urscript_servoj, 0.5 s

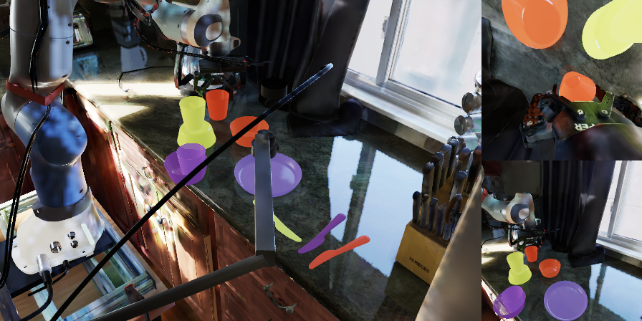R joints 4 15 11 -120 -4 136 -43, 559 147 63, 0 0 -100, -86 50 0, 88. Camera -147 -859 746, 50 62 -60, 78 -62 0
servoj([0.0739, 0.2601, 0.1862, -2.0977, -0.0761, 2.3666, -0.7458])
rq_move(0)

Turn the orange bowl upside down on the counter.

servoj([-0.0470, 0.1440, 0.1923, -2.0574, 0.2002, 2.2199, -1.0929])
rq_move(77)
